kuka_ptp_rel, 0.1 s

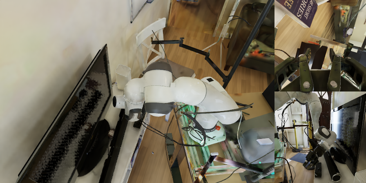R joints 15 52 -37 -126 -9 122 50, 275 226 130, 28 -82 -50, 29 -43 86, 50. Camera -472 417 1223, 62 -5 -79, -8 -100 0

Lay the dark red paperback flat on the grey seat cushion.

PTP_REL {A1 3.64, A2 4.17, A3 0.61, A4 -1.26, A5 -3.30, A6 3.25, A7 2.71}
GRIP(61.5)
